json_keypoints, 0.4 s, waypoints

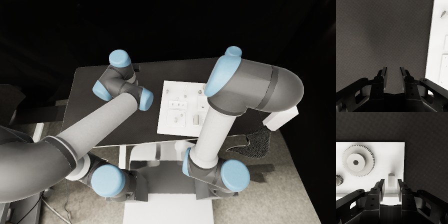R 533 -323 56, -2 0 -100, -14 -99 0, 23. L 429 179 181, 9 -1 -100, -9 -100 0, 23. Camera -96 3 949, 47 0 -88, -4 -100 -2
{"right": {"points": [535.3, -323.4, 175.5, 536.2, -301.8, 55.6, 530.1, -344.0, 55.5]}, "left": {"points": [418.5, 179.4, 300.2, 426.8, 157.6, 180.6, 430.6, 200.1, 180.7]}}

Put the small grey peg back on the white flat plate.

{"right": {"points": [490.7, -212.6, 184.2, 492.2, -191.2, 64.2, 486.1, -233.4, 64.2]}, "left": {"points": [418.3, 179.6, 300.3, 426.8, 157.6, 180.7, 430.7, 200.1, 180.8]}}
